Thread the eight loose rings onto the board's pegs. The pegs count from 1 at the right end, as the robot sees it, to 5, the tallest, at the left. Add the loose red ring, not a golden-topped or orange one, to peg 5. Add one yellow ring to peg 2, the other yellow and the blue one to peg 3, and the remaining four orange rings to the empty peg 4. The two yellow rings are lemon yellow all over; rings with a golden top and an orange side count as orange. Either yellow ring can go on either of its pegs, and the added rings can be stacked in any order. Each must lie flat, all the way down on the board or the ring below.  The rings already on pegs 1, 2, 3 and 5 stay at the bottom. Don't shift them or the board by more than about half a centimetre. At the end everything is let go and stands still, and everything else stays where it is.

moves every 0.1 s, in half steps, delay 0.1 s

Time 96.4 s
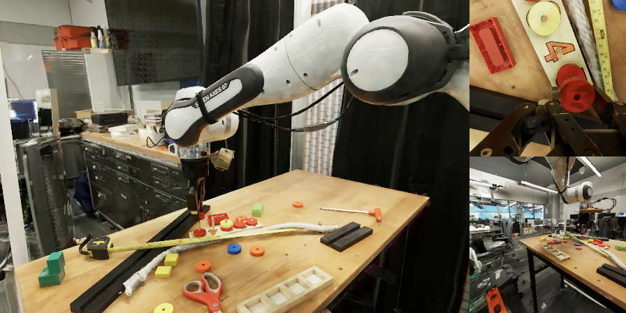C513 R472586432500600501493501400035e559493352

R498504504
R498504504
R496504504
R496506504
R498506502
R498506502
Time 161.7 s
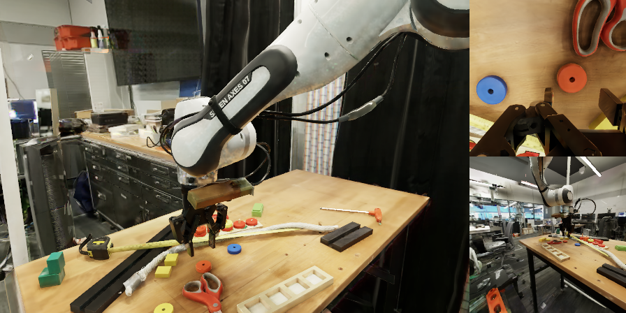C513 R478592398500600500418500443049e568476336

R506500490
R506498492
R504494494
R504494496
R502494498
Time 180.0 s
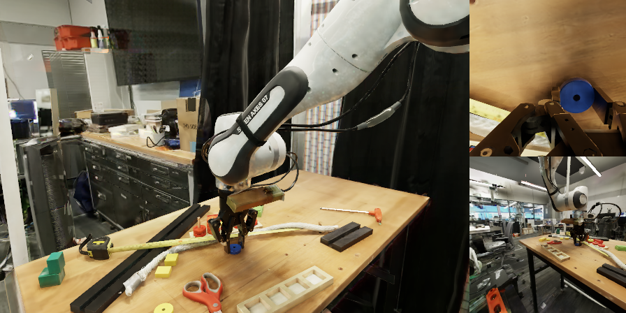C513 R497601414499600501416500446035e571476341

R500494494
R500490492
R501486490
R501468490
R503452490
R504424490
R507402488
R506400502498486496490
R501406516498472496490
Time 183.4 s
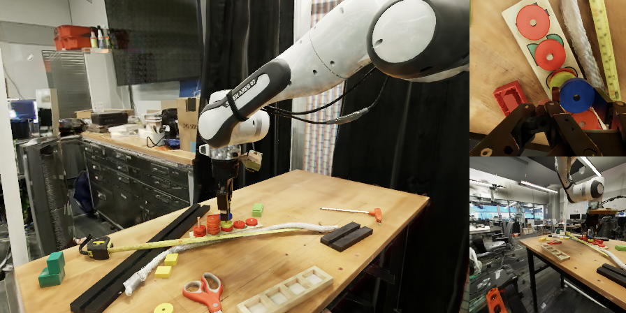C513 R492589437498600499489499401035e569485352

R499502518502494498490
R499500518502494498490
R499500518502494498490
R499500514
R499500510
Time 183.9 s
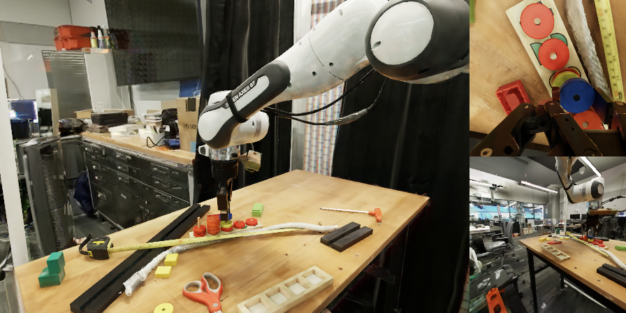C513 R491589438499600500490500400035e569486353

R502500504
hold
R502498496
R502498494
R502498496
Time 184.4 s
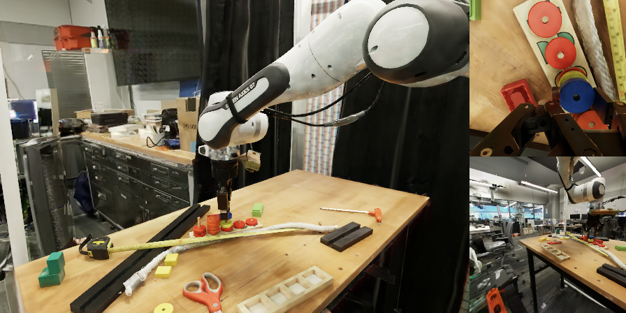C513 R491589439499600500492500400035e569487354

R502498496
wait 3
R502504498
R502508496
R502508496
R502508496
R502508498
R502508498
R500508498
R500508498
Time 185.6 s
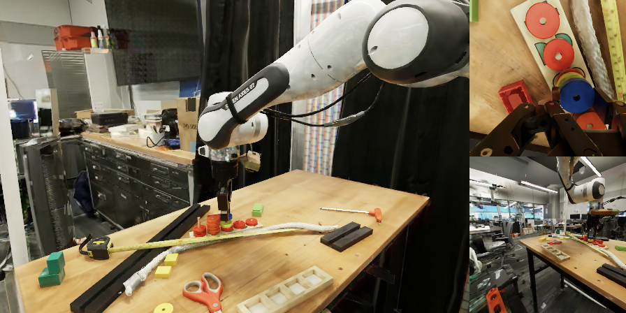C513 R492590439500600499492499400035e569487354

R498506500
R498504502
R498502502
R498504502
R498504502
R498504502
R498506502
R498506502
R498506500
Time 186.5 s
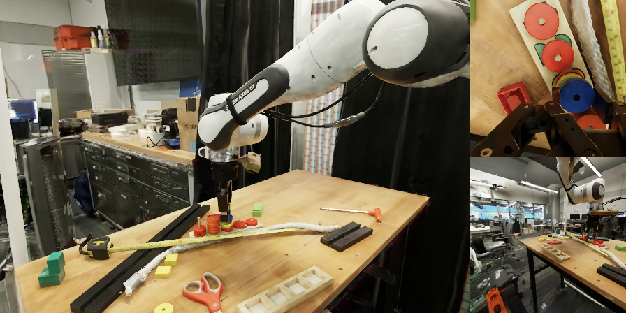C513 R492591438500600499492499400035e569487354

hold
R498498502
R498498502
hold
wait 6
R500498502500500500514
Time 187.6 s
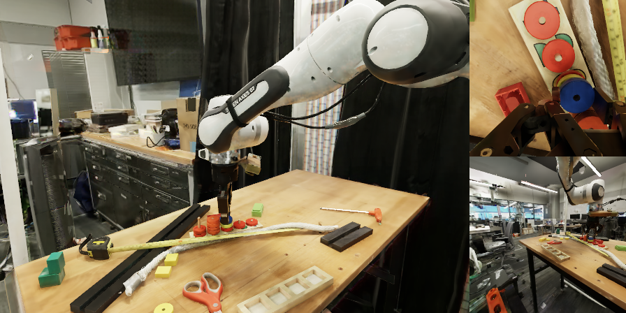C513 R492592438499600500492500400035e569487354

R500500502500500500514
R500500500500500500514
R502500500500500500509
R500484496
R498466492500496500500
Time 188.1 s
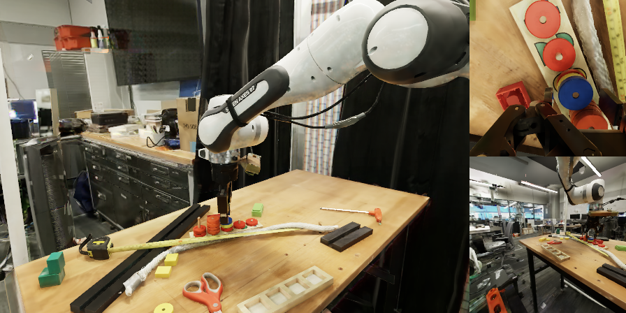C513 R491591439499600500492500400050e569487354

R492452470500484500500
R487442445500472500500
R482444419498460498500
R483452401498452498500
R494466412496460496500
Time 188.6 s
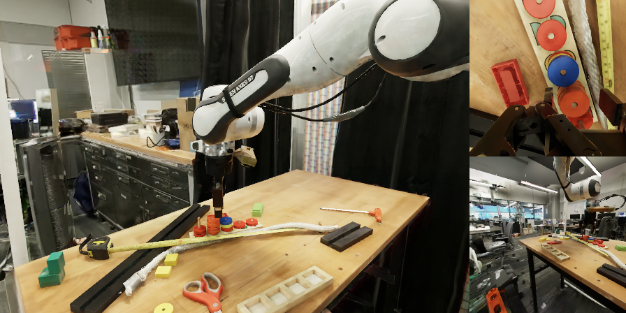C513 R486584434498600501503502400050e569484351

R499476408496458496500
R499480406496456496500
R504486420496462496500
R500486414498460496500
R497486408498454498500
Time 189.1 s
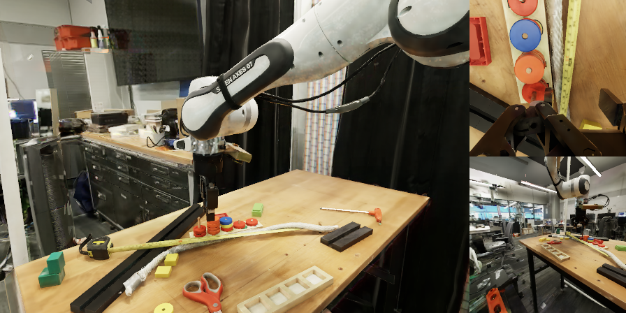C513 R481581420498600501526501404050e570480346

R500488420498460498500
R498488416498458498500
R496488412500456498500
R500490424500462498500
R496492418500460498500
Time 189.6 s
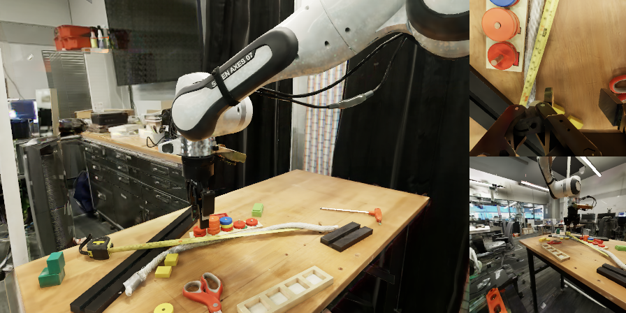C513 R477579407499600499548500412050e571477341

R492494412500456500500
R496496424500460500500
R492498417500458500500
R490500415502456500500
R492500425502462500500
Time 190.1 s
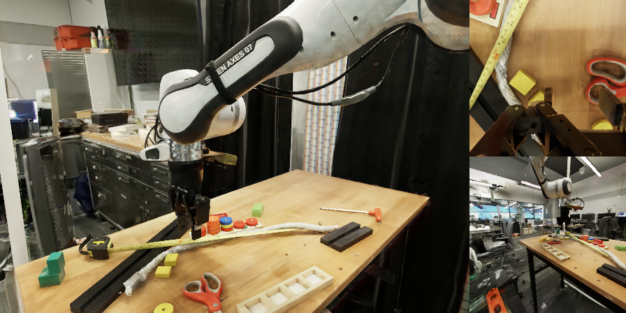C513 R472579393500600499567499426050e571474337

R490502419502460500500
R488504415502458502500
R494502430502464502500
R492506425502464502500
R492508427500466500500
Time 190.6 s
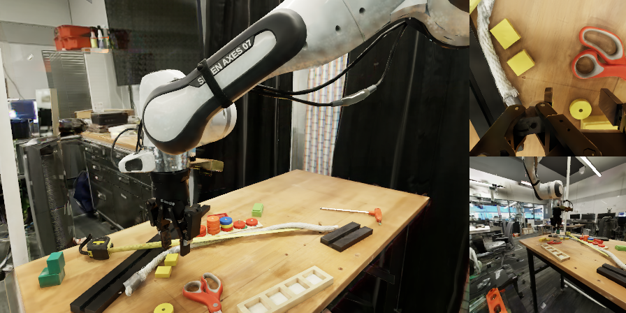C513 R467580378500600499582499442050e571473334

R495508442500472500500
R497510446500476500500
R496514452502478502500
R498516456502480502500
R500512466500484502500
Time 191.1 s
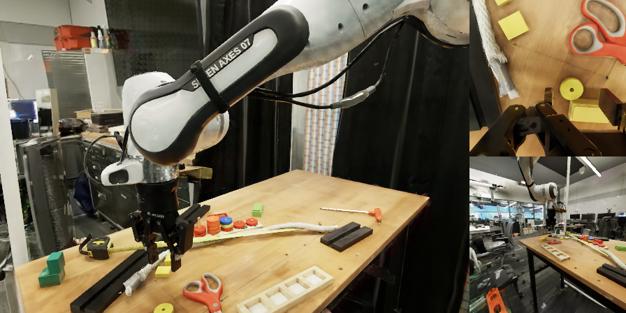C513 R464581368500600499589499454050e570473332

R503514472500488500500
R503514478500490502500
R503518482500490502500
R501520480500490502500
R501518484500490500500
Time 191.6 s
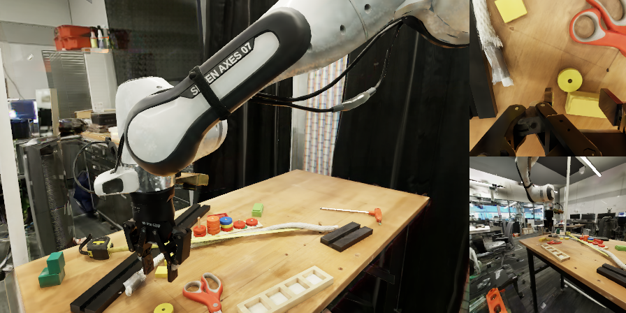C513 R463584364500600499591499458050e569473331

R503520486500492500500
R503522490500494502500
R502520492
R504516494
R504512494
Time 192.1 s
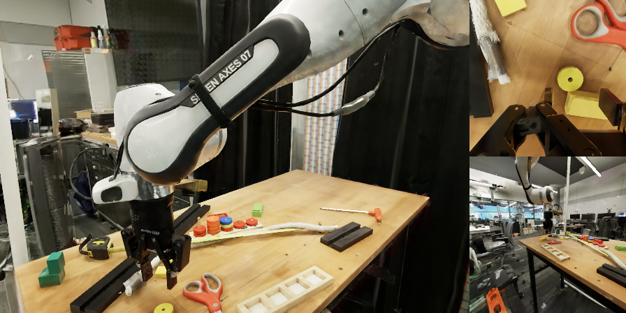C513 R463586363500600500591500459050e568473331

R504508496
R504506496
R504504496
R504502496
hold
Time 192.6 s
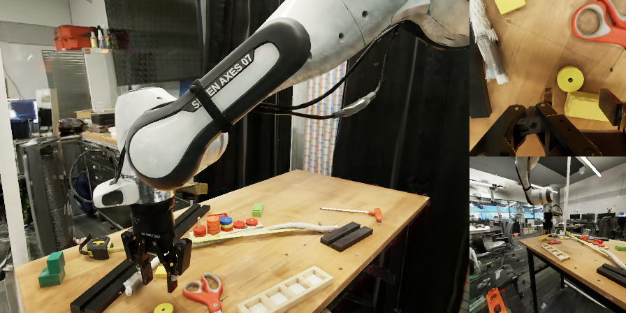C513 R463587362500600500592500460050e568474331

hold
R504496502
R502496502
R502496502
hold
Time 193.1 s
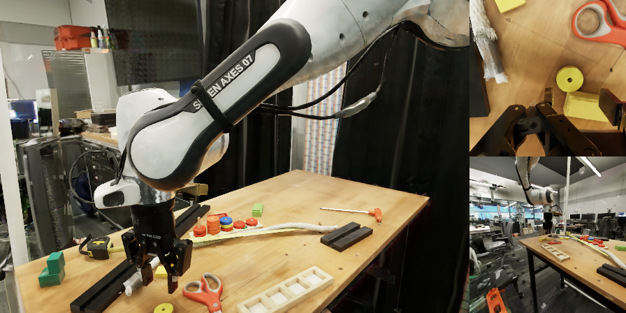C513 R463588362500600499592500461050e568474331

hold
hold
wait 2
R502518498
R502536498
R500548498
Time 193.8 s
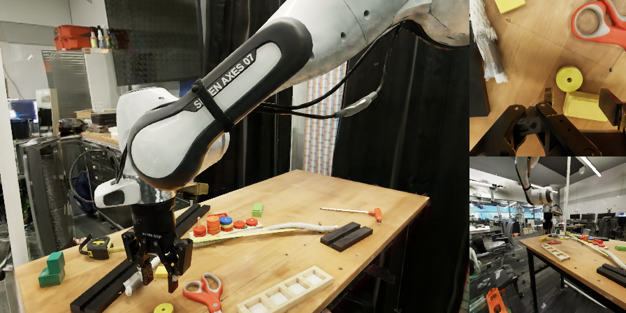C513 R464588362500600500592500461050e569473331

R496554500
R494554502
R492542504
R490536505
R490530507
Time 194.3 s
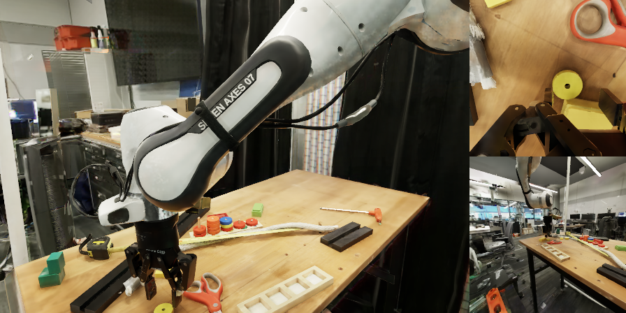C513 R465595361500600499593500463050e567475332

R490530507
R492526508
R492526506
R492526506
R492526506
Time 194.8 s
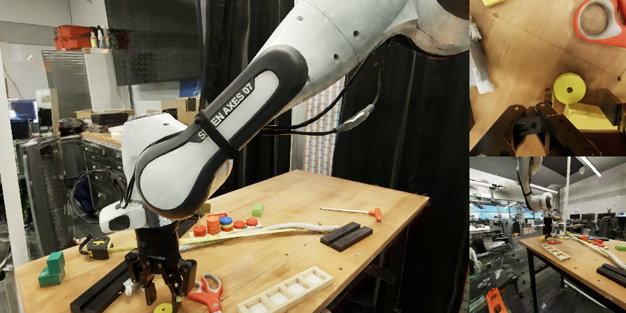C513 R464597361500600499593500463050e566476333

R492524508
R492522508
R492520508
R492516506
R492514506
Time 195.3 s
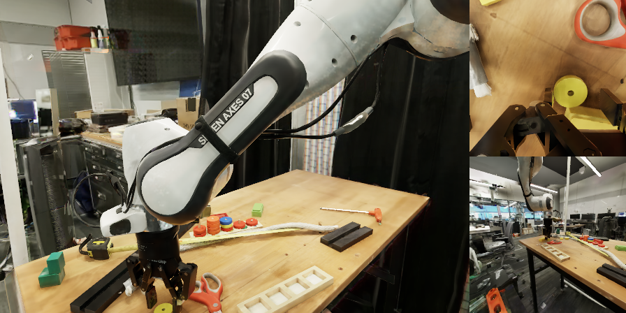C513 R465599361499600499593500463050e566476334

R492514506
R492514506
R492512506
R492510504
R492504502
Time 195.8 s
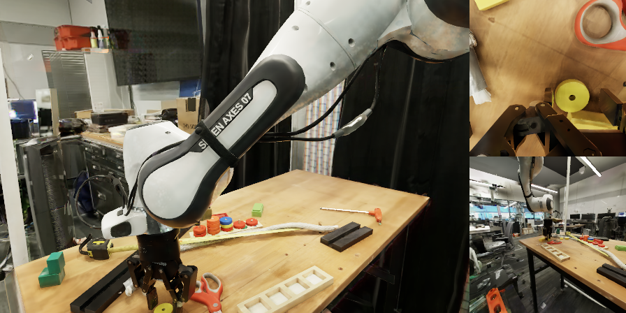C513 R465601362500600499592500461050e565477334

R492500500
R494496500
R496496500
hold
hold
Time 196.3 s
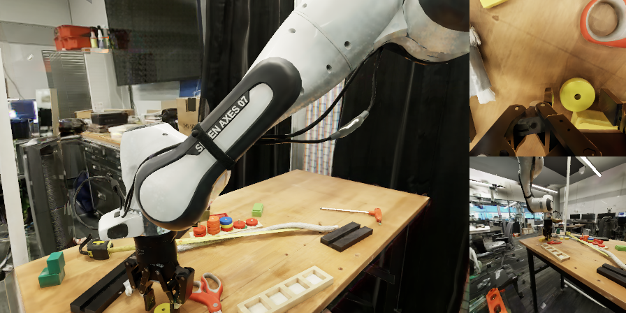C513 R463601362499600500592501461050e564477334

hold
R504500500
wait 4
R502500500500498498460
R502500500500498498460
R500500500500498500460
R500500498500500500462
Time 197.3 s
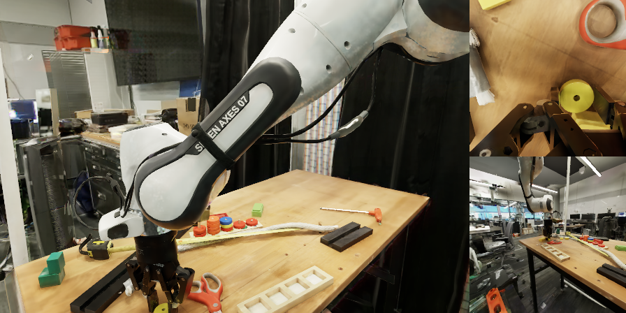C513 R464601362500600500592500461037e564478335

R500502498498500500465
R500502498498500500465
R500500502498500500465
R500498506
R499498512
R501496516
R501496518
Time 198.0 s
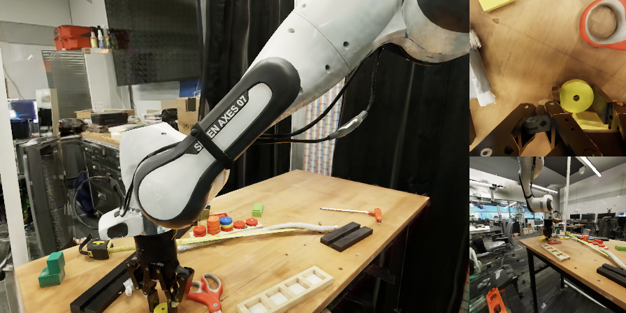C513 R463601362500600500592500461035e564478335

R501494516
R501492512
R501488510
R502474506
R502458504
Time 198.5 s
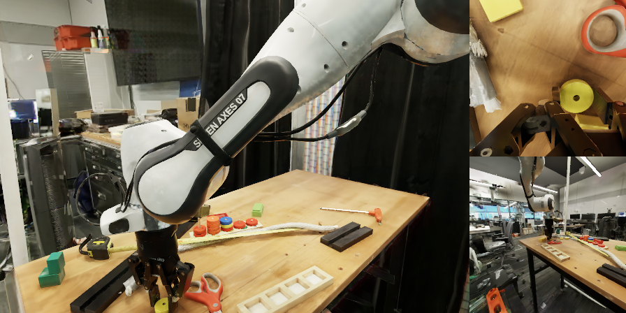C513 R463600364500600500592500460035e564478335

R502430502
R504404500
R523392527498510502490
R539392554498520502490
R550418575496528504490
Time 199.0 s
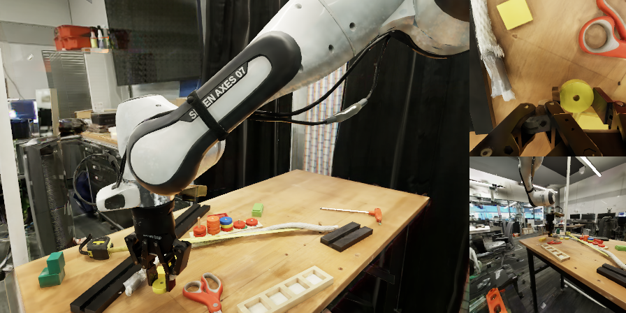C513 R463588368501600501591499459035e567475333

R556444583496534504490
R554466583496536502490
R540482550496526502490
R534486546496526502490
R534486550496528502490
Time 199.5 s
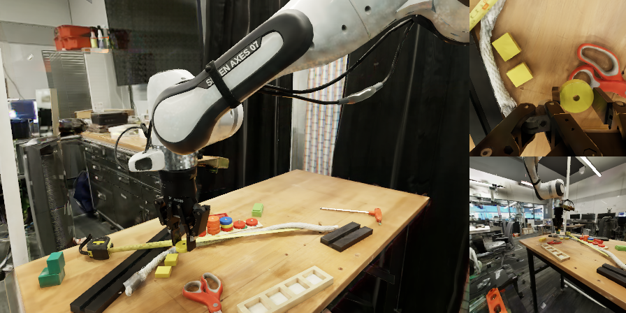C513 R472579384501600501583500444035e573472334

R539484564496534504490
R532484548496526504490
R533486554496526504490
R535488556496528504490
R539488566496532504490
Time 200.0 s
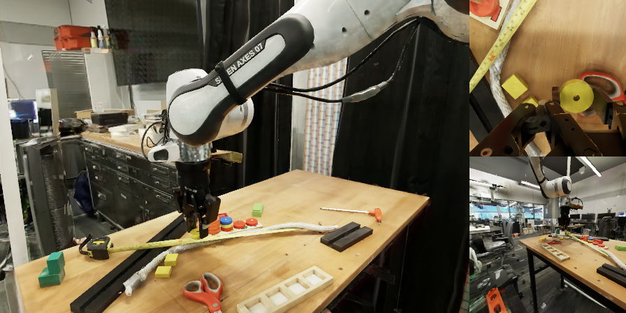C513 R478578396501600501573500432035e574473336

R530490550496526504490
R529494554496526504490
R527498557496528504490
R531502568494532504490
R521502551494526504490
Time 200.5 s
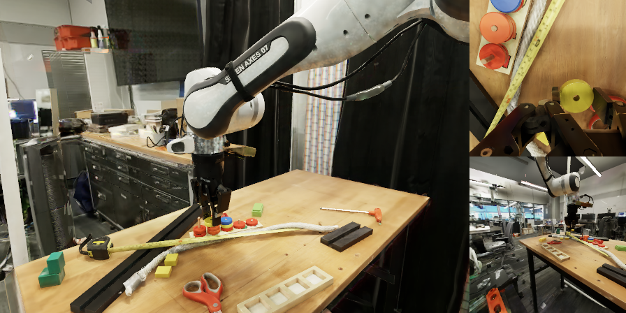C513 R485577408501600502562501422035e576473339

R523506557494526504490
R523506563496528504490
R528508572496530504490
R532512580496530504490
R534514584496530504490
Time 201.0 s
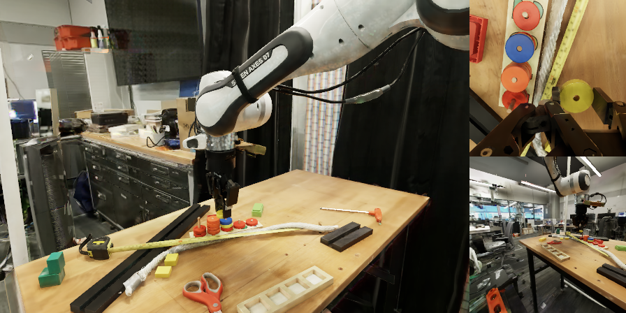C513 R492578421501600502549501413035e576475343

R526514571496526504490
R523520569494526506490
R519522563494524506490
R513518551496518506490
R510522545496514504490
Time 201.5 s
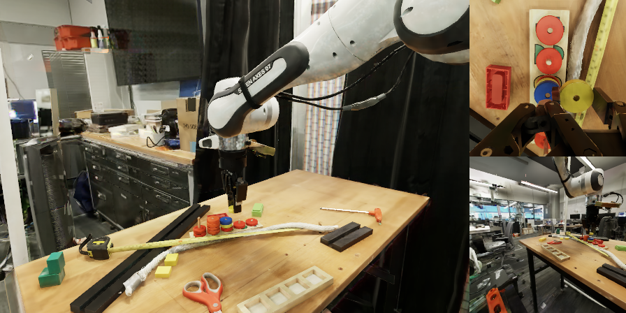C513 R499582435501600501536501407035e575479349

R506522536496512504490
R504522530496512504490
R501516522496510506490
R499516516498508506490
R496516510498506506490
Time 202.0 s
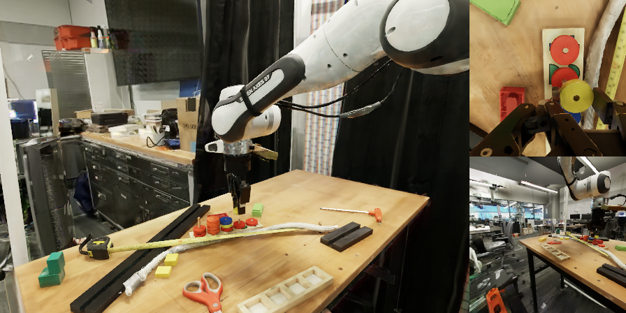C513 R502586441502600501532500405035e574482353

R496516508498506506490
R494518510500506506490
R494514510500506506490
R492514510500506506490
R492516510500504508490
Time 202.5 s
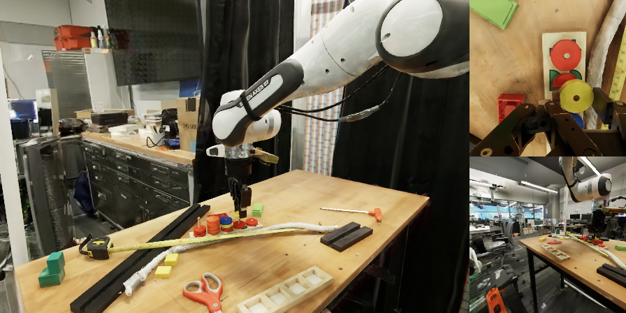C513 R503589441503600499531499405035e574484354

R490512509502504508490
R490508509502504508490
R492504508502504508490
R492502508500504506490
R494500508500504506490
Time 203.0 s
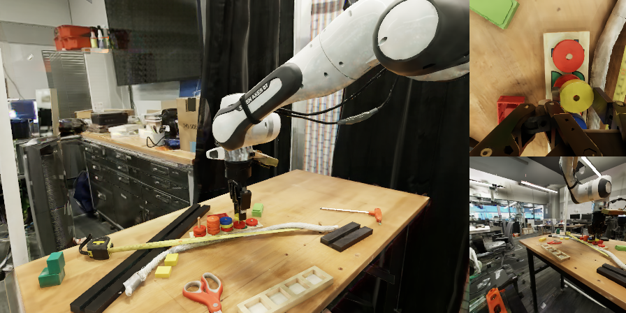C513 R502591442502600499531499405035e573485355

R494500506500504506490
R494500506500504506490
R496500504500504506490
hold
hold
R498502496
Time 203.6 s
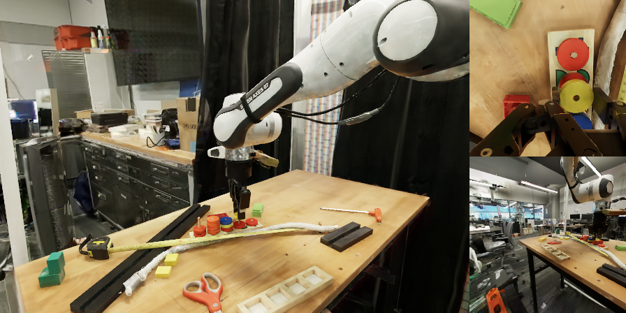C513 R502591443499600500529500404035e574485356

R498502496
R498502496
R498500496
R500500496
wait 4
R502502498
R502506498
R502506498
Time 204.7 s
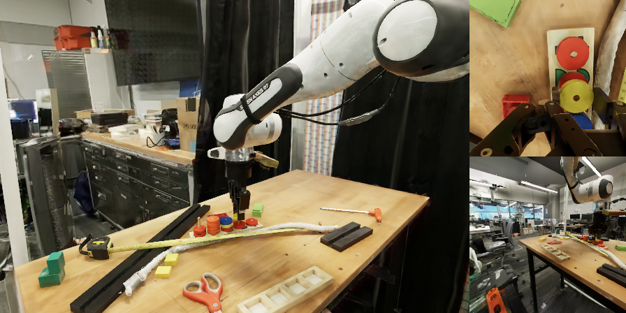C513 R501592442499600499529500404035e574485356

R502506498
hold
hold
R500502500
hold
hold
R500502500
R500504500
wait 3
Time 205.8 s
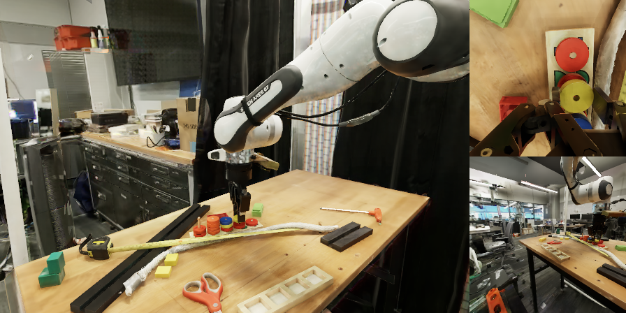C513 R502593442499600499529500404035e574485356

R500504502
R500504502
R500504502
hold
hold
R500502502
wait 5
R500500502
R500500504
hold
R498498504
R498498504
R498498504
R498498506
R498500506
R498500504
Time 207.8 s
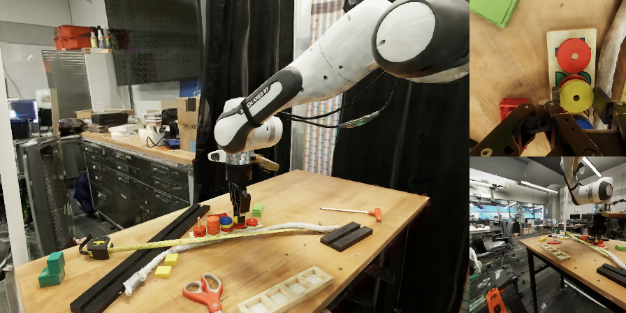C513 R501594442499600499529500404035e573485356

hold
hold
hold
hold
hold
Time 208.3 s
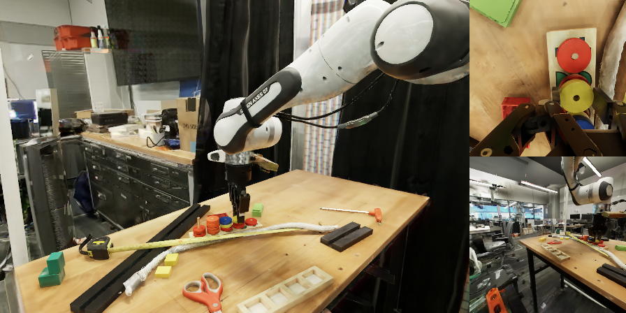C513 R501594443498600500529500404035e573486356

hold
R502500498500498498515
R502500498500498498515
R502498498500500498515
R502498498500500498510
R502480498
